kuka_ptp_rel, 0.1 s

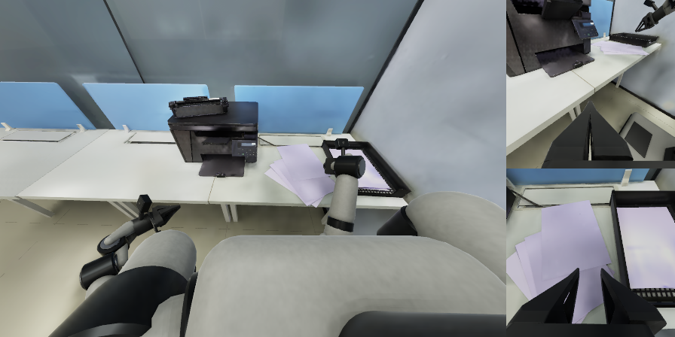R joints 15 -4 6 -144 -53 80 -51, 518 -283 116, 73 -6 -69, -8 -100 0, 34. L joints 47 23 54 -122 28 2 -82, 336 352 67, 70 -67 -26, -69 -72 1, 0. Torso joints 582. Base. Camera 61 60 564, 70 0 -71, 0 -100 0

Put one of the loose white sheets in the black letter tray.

R: GRIP(35.4)
SET_base({forward 4.8, left -1.3, turn_left 0.03})
